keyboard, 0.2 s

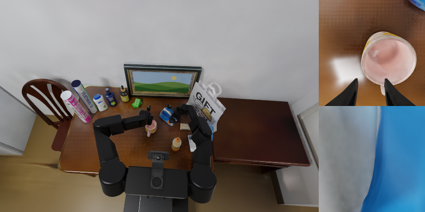R 133 1305 635, -39 92 -1, 48 21 85, 99. L -84 1212 547, 2 100 8, 97 0 -24, 37. Camera 1350, 1 87 50, 100 -1 0

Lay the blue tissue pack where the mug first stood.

R> x3 L> r4 w5 i1 e8 l1 z3
